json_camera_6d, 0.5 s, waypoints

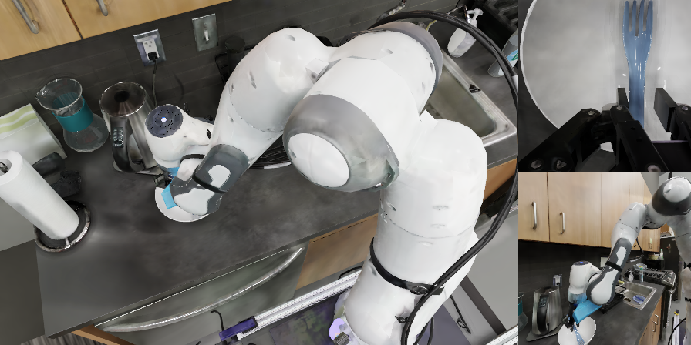R -198 29 994, -7 36 93, -91 36 -21, 31. Camera 1070, -1 -51 -86
{"arm": {"position": [-0.198, 0.029, 0.994], "rotation": [0.408, 0.860, -0.306, -0.910, 0.357, -0.210], "gripper": 0.031}}

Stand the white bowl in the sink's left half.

{"arm": {"position": [-0.197, 0.028, 0.994], "rotation": [0.412, 0.860, -0.302, -0.908, 0.361, -0.210], "gripper": 0.033}}
